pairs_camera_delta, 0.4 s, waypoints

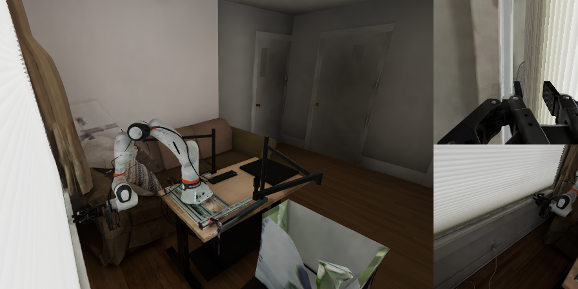R -802 419 1195, -80 18 -57, 2 -94 -33, 30. Camera 1161, 0 -94 -35

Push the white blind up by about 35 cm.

position x=-12 y=+12 z=-3 rotation rx=+0.8 ry=-0.2 rz=-1.0 grip=-1
